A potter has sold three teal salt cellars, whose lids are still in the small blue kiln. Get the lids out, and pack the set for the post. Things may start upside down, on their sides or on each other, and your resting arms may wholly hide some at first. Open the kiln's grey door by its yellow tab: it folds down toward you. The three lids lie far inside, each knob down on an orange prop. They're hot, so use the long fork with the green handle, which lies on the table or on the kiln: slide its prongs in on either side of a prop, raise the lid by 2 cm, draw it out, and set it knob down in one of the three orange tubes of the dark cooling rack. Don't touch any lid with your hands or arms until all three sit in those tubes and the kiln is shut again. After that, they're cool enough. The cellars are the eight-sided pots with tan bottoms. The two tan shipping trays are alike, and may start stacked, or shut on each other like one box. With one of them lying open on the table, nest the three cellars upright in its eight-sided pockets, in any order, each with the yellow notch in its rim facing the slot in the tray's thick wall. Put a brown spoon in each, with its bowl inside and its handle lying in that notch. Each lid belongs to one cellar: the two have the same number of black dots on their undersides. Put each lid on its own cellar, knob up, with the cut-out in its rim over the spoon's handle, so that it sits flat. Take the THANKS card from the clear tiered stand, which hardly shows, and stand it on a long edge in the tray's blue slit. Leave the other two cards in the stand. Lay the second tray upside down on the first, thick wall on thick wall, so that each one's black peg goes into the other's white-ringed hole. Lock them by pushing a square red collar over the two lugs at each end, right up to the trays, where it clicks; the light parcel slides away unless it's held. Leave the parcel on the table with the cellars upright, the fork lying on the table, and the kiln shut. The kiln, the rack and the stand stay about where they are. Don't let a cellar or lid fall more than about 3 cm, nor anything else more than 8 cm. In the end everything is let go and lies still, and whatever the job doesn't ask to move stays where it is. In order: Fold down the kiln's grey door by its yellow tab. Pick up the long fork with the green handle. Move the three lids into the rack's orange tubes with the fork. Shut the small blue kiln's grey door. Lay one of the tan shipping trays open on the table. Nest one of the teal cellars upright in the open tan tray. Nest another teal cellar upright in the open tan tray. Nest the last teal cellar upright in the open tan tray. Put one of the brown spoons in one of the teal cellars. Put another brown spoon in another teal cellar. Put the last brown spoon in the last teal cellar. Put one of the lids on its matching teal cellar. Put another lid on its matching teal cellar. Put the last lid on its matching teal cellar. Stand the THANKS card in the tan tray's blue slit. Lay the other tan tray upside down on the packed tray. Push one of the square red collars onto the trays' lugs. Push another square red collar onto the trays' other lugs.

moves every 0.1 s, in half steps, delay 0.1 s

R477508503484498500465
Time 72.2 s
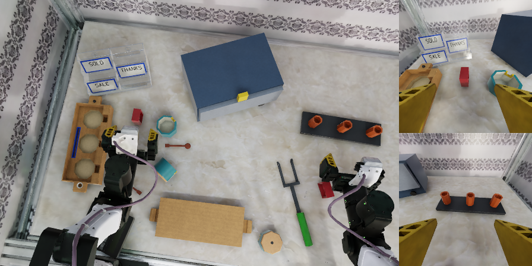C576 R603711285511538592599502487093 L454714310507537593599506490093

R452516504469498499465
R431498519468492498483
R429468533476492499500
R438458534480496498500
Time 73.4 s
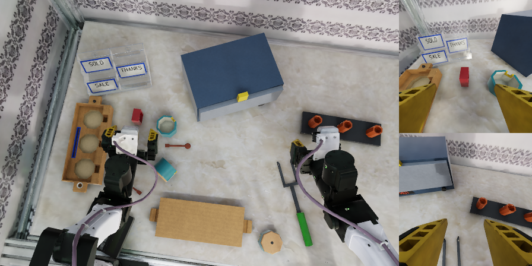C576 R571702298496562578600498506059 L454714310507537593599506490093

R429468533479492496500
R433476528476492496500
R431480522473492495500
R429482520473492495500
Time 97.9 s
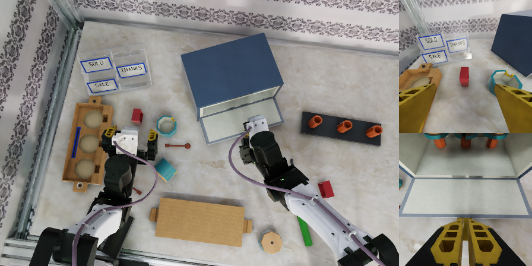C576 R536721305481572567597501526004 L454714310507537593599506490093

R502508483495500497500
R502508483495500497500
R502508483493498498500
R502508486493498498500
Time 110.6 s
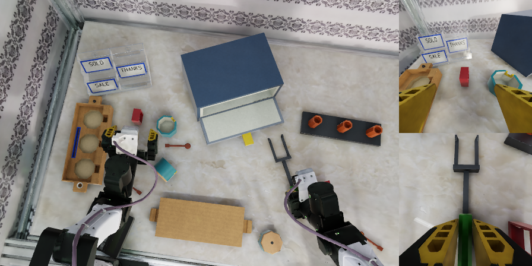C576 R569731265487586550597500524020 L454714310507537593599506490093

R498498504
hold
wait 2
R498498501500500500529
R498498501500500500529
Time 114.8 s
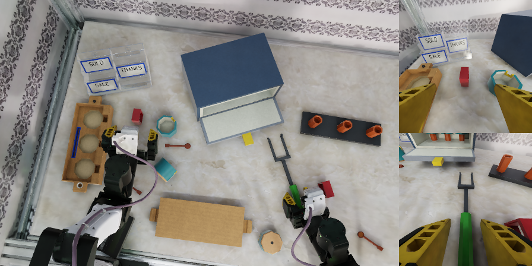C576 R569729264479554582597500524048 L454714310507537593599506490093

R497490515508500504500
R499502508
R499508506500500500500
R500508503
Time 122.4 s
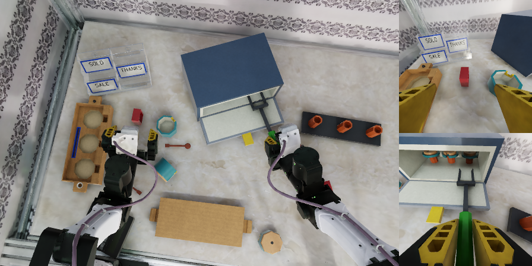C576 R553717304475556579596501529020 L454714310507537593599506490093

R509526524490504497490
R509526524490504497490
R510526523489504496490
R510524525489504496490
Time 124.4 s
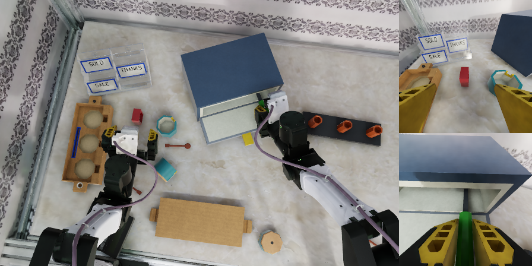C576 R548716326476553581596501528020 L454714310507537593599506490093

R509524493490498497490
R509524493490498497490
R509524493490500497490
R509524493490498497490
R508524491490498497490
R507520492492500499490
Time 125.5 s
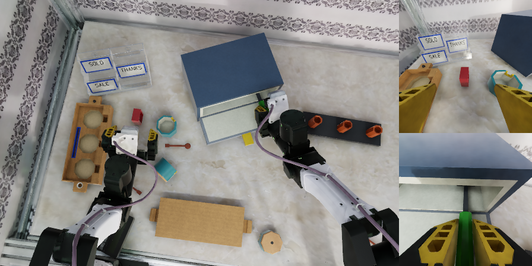C576 R548717326476555580596501528020 L454714310507537593599506490093

R503512495
R503510495
R503510495
R503510495
R503510495
R503510495
R503506495
R502500496
R503494495499500498490
R503490495
R503484495500500500490
R503478495
R503474495503500500490
R505468496
R505464496
R505458496504500502490
R505454496
R505448496507500502490
R506444498507500502490
R504440499510500503490
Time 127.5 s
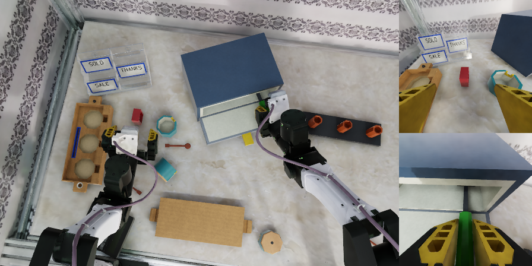C576 R549717325476556579596501528020 L454714310507537593599506490093

R504436502511500504490
R502432503512500503490
R502432503512500503490
R501434504514500504490
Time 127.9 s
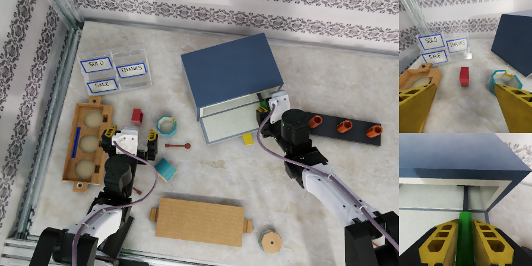C576 R549717325476557578596501528020 L454714310507537593599506490093

R501434504515500503490
R501434507515500503490
R501436507515500503490
R501434507515500503490
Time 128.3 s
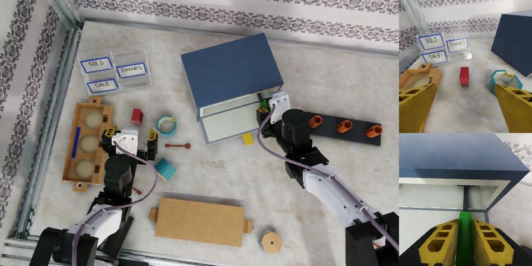C576 R549716324476558578596501528020 L454714310507537593599506490093

R499438508515500503490
R497442510517500505490
R497458510512500503490
R497476510510500503490
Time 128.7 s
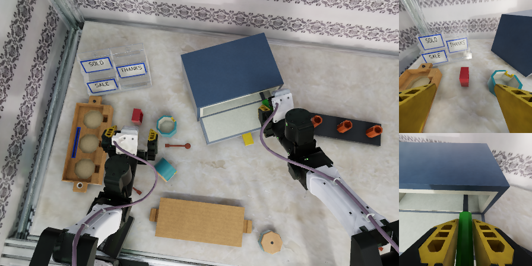C576 R550710324476555580596501528020 L454714310507537593599506490093

R496488508508500501490
R496488508507500502490
R498490507506500501490
R498494504
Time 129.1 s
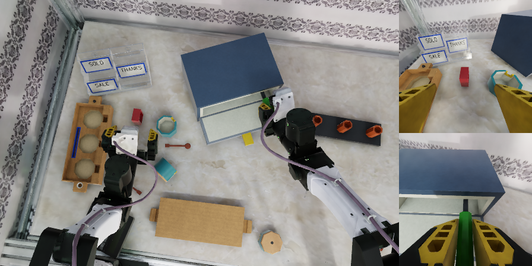C576 R550709325475553581596501528020 L454714310507537593599506490093

R498498504
hold
hold
hold
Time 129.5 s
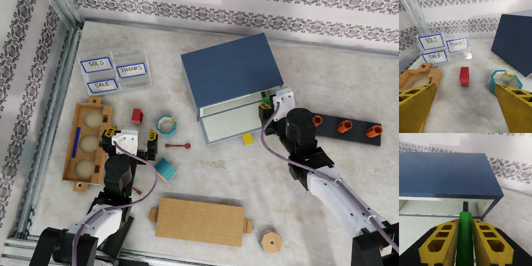C576 R549708325475552582596501528020 L454714310507537593599506490093

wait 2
R499502496
R501500492
R502500486
R504500482
R504498476
R504494476
R505488478
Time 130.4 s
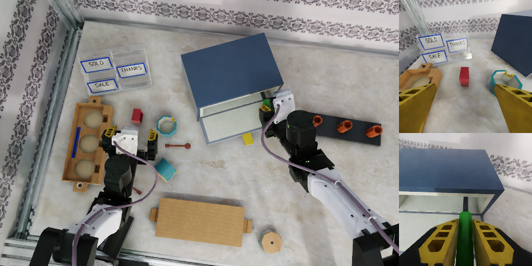C576 R550709323475553581596501528020 L454714310507537593599506490093

R504488479
R504488479
R505490478504500502490
R509492463
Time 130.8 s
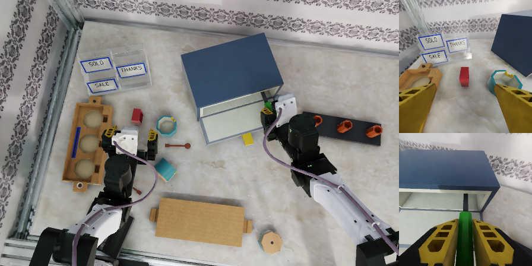C576 R551708321475552582596501528020 L454714310507537593599506490093

R512492450
R516492434
R519490427
R521492420501500502490
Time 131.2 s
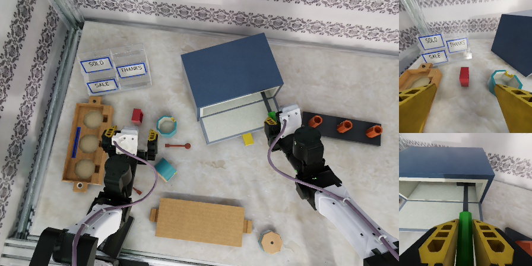C576 R554708311475552582596501528020 L454714310507537593599506490093

R522494419
R522498419
R524502417498502501490
R530504418498508501490
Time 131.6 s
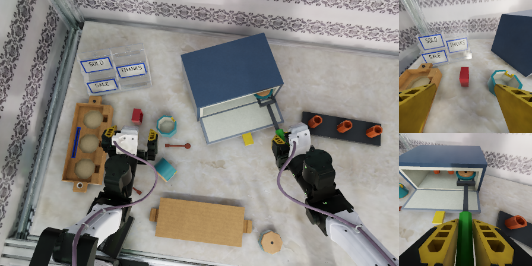C576 R558707298475552582596501528020 L454714310507537593599506490093

R534506420498516501490
R548506422497530502490
R559508426498544504490
R547512443497540505490
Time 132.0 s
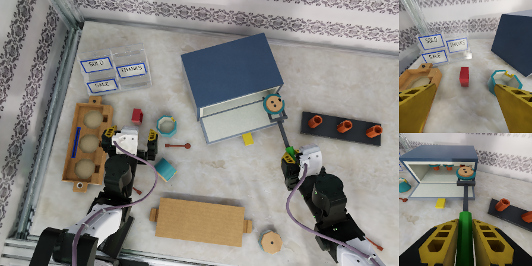C576 R564705286482549585598501520020 L454714310507537593599506490093

R551518442494546505490
R557524437492554506490
R559524446493560508490
R560520466495566509490
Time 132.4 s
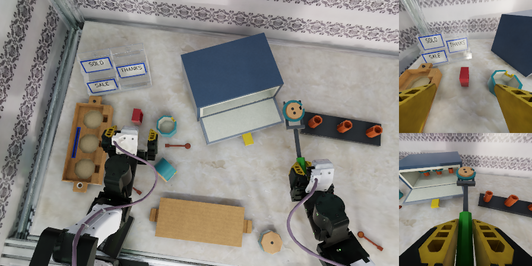C576 R569703279497546589600505500020 L454714310507537593599506490093

R556522497495566509490
R551522516495564507490
R536518517495550504490
R525518519493538501490
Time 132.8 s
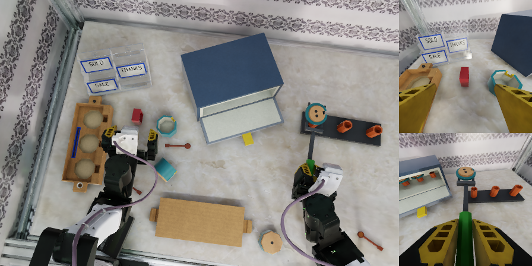C576 R574704281519546587596509474020 L454714310507537593599506490093

R517524512492530499490
R513530510489524496490
R510538500487518493490
R508538494487512493490
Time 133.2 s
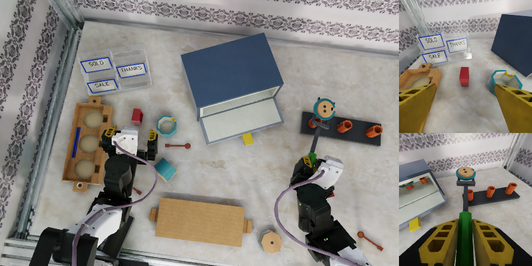C576 R575705284526547585593511466020 L454714310507537593599506490093

R507538492485508491490
R505534493485506491490
R505534493485506491490
R505536493485506491490
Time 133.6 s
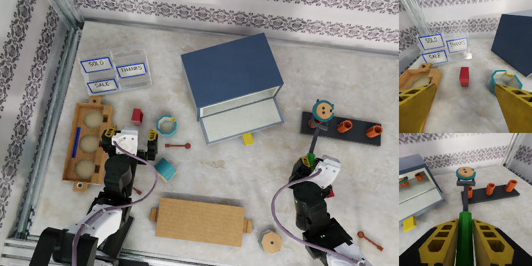C576 R575707284527548583593509465020 L454714310507537593599506490093

R505536493485506491490
R505530491487506493490
R505524491489506493490
R507520492489506493490
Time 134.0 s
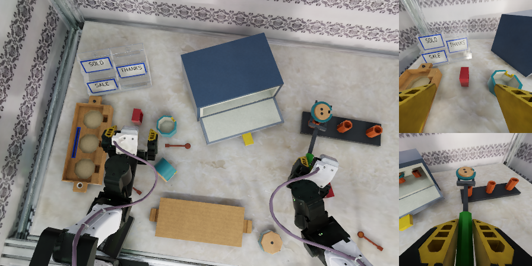C576 R575709284527550582593507465020 L454714310507537593599506490093

R507520492489506493490
R507520492489506493490
R505520491491506495490
R505516491493506495490
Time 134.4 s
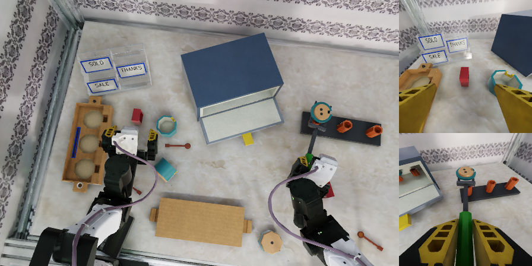C576 R575711284529552581593505464020 L454714310507537593599506490093

R505508493496504498490
R504502499
hold
hold
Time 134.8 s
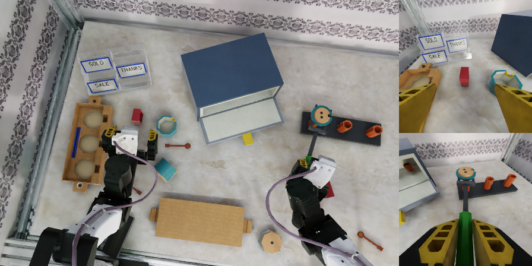C576 R576712283530553579593503462020 L454714310507537593599506490093

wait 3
R500502500
R500504497499498498490
R499506496
R498510494
R498512494496498498490
R499516493
R498520494495498497490
R498522494495498497490
R498522494493498498490
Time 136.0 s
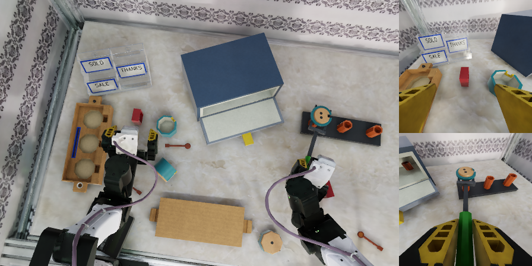C576 R576714283531554578593501462020 L454714310507537593599506490093

R496520495495498497490
R498520497495498497490
R498522497493498498490
R496518498495498497490
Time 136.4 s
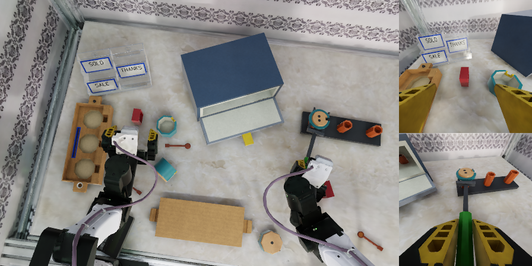C576 R576716282532556577593499462020 L454714310507537593599506490093

R496512498
R496508498
R498504497
R498504497
